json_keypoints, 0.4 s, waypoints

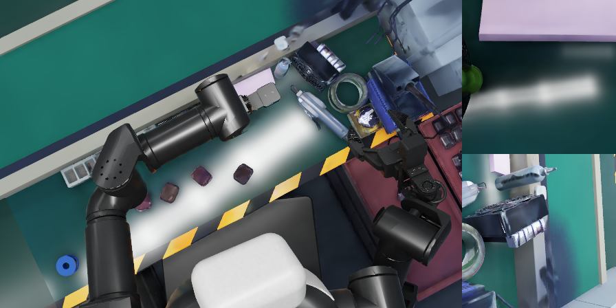R 377 -337 208, 78 22 -58, 27 -96 0, 92. L 420 -20 25, 2 -7 -100, -94 -34 0, 22. Camera 263 4 1422, 5 -1 -100, -11 -99 0
{"right": {"points": [283.6, -363.1, 278.2, 362.4, -283.1, 207.9, 392.5, -391.4, 208.2]}, "left": {"points": [417.8, -11.8, 144.4, 400.9, -26.9, 24.8, 440.0, -12.7, 24.6]}}

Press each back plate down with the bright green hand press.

{"left": {"points": [416.5, -11.4, 138.5, 392.0, -29.3, 19.0, 445.9, -9.7, 18.7]}}
